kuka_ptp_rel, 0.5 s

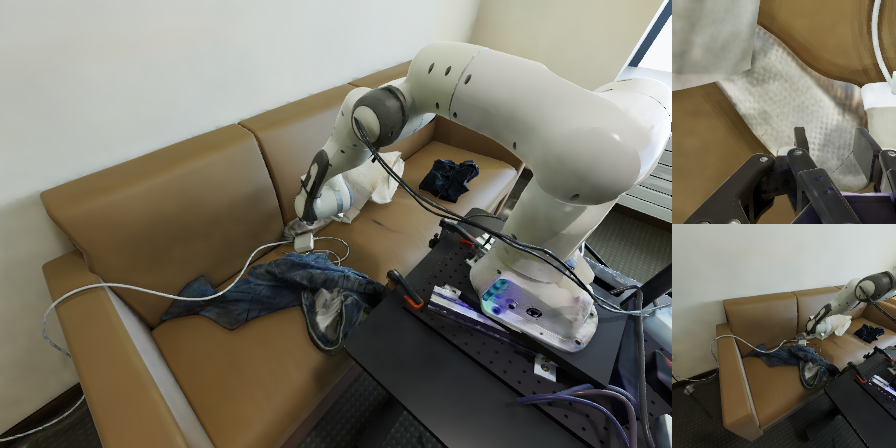R joints -2 86 1 -77 17 184 -55, 684 -50 70, 34 -2 -94, -54 82 -21, 40. Camera 3 495 876, 51 -51 -69, -71 -70 0

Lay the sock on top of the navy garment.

PTP_REL {A1 -0.70, A2 6.81, A3 -0.59, A4 10.22, A5 -6.24, A6 -3.26, A7 5.85}
GRIP(36.2)
